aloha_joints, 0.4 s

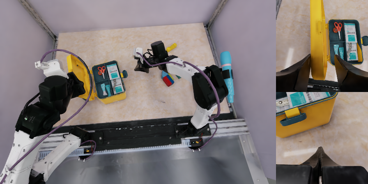R joints 25 108 69 -2 -49 -34, 372 -10 103, 13 89 -43, 99 -15 -1, 0. L joints -28 46 64 -55 -27 -27, 225 263 275, 84 8 -54, 18 -98 13, 50. Camera -36 -3 840, 34 -1 -94, -8 -100 -2
[-0.486, 0.800, 1.113, -0.954, -0.479, -0.477, 0.55, 0.430, 1.884, 1.202, -0.040, -0.850, -0.591, 0.00]

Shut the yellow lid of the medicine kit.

[-0.487, 0.799, 1.113, -0.919, -0.494, -0.476, 0.55, 0.430, 1.884, 1.202, -0.040, -0.850, -0.591, 0.00]
